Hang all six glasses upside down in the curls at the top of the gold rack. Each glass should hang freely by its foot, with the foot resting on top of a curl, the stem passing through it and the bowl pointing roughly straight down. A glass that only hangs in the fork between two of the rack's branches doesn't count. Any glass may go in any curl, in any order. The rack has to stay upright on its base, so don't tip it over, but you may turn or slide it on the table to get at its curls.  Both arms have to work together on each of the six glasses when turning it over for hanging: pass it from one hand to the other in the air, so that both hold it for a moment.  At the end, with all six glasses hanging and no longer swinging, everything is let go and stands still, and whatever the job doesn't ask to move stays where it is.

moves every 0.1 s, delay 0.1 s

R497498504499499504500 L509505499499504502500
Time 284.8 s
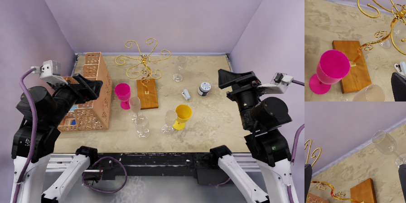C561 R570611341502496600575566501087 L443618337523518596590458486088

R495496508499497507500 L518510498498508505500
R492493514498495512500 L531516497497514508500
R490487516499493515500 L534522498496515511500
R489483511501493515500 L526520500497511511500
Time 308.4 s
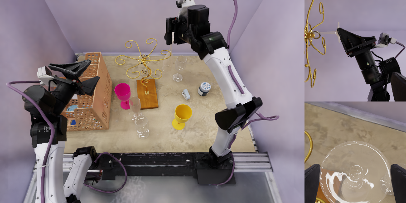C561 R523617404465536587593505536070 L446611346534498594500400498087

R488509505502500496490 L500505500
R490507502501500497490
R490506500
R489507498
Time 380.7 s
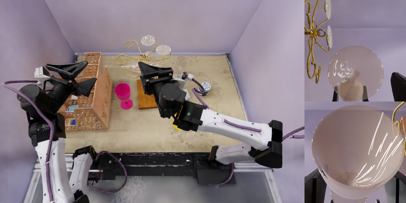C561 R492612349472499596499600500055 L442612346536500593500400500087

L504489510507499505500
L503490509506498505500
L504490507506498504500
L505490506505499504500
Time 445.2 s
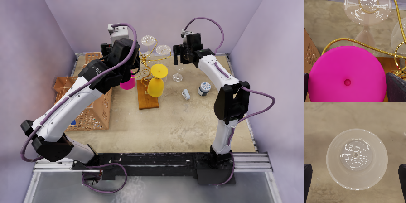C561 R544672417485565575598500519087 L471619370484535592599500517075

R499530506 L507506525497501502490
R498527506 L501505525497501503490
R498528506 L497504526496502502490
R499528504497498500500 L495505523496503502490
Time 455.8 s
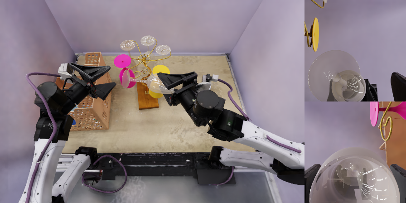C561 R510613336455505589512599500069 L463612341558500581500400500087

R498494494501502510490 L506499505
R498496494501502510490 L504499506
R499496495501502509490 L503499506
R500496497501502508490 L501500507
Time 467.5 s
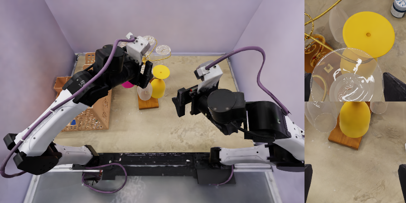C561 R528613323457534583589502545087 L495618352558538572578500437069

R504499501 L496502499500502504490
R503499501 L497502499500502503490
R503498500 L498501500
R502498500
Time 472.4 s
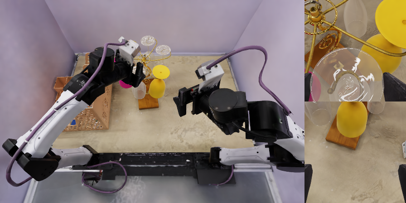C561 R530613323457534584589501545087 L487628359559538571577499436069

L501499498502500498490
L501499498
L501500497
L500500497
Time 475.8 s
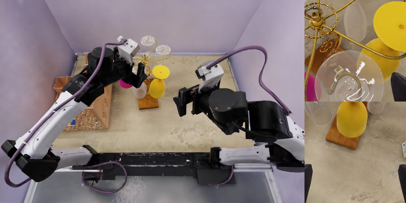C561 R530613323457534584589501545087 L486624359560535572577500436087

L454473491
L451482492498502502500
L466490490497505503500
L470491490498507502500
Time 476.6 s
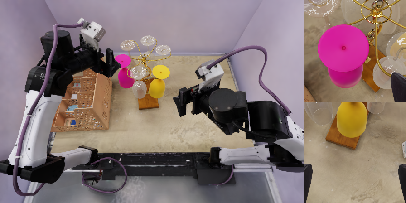C561 R530613323457534584589501545087 L460612361554535576581500442087

L477497494498509500500
L472496496498507500500
L475496495499506500500
L487496491499508500500
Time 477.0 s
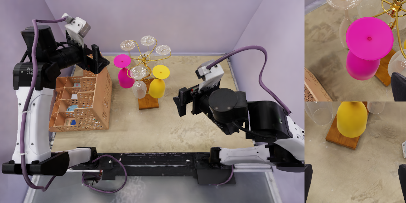C561 R530613323457534584589501545087 L449610363555536576581501441087

L491497490499508500500
L493497491499507499500
L492498492499506499500
L493499492499505499500
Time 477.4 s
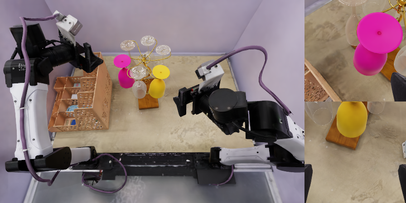C561 R530613323457534584589501545087 L444609363556536575580501439087

L494498492499505499500
L495497493499504499500
L495497493499504498500
L495498493499504498500
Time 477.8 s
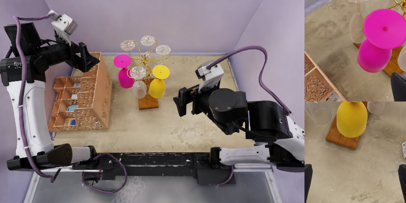C561 R530613323457534584589501545087 L441608364557536574579501439087

L498499492499504498500
L501499492499504498500
L503498492499504498500
L503498492499504499500
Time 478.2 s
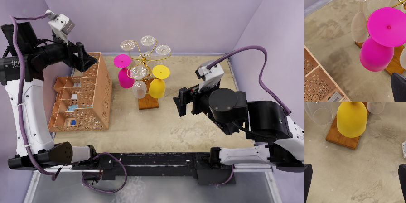C561 R530613323457534584589501545087 L440608364557535574579501439087

L503498492499503499500
L502499493499503499500
L502499493499503498500
L501500495
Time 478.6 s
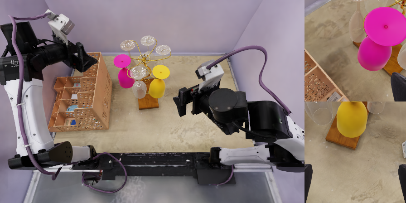C561 R530613323457534584589501545087 L440608363558536573578500437087

L502499497
L502499498
hold
hold
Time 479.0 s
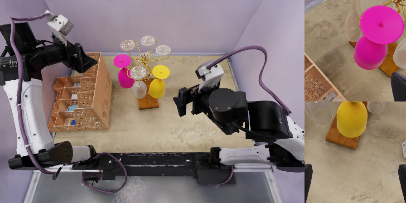C561 R530613323457534584589501545087 L440608362560535572577499436087

hold
hold
hold
hold
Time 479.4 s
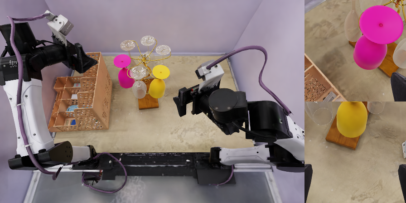C561 R530613323457534584589501545087 L440608362560535572577499436087

hold
hold
hold
hold
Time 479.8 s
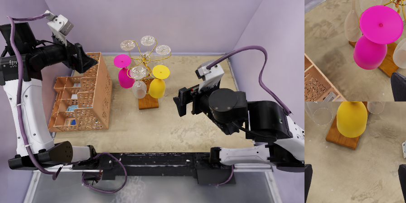C561 R530613323457534584589501545087 L440608362560535572577499436087

hold
hold
hold
hold
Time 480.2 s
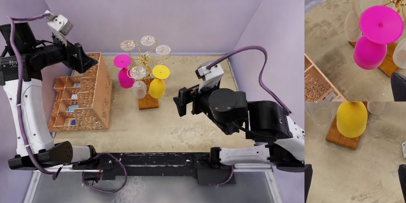C561 R530613323457534584589501545087 L440608362560535572577499436087

done
